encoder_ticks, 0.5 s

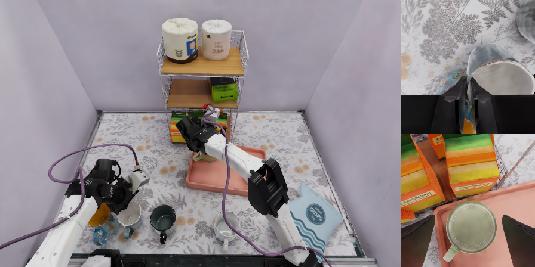R joints 42 133 121 -45 52 50, 480 -25 141, 79 -35 -51, -41 -91 0, 90. L joints -2 61 47 -58 13 43, 196 284 106, 31 -23 -92, -72 -69 -6, 7. Camera -97 12 862, 64 0 -77, 0 -100 0
2529,3561,3429,1532,2638,2617,90,2024,2742,2588,1388,2200,2538,7

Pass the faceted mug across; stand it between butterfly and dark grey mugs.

2529,3553,3430,1511,2642,2619,90,2022,2746,2581,1377,2207,2538,0
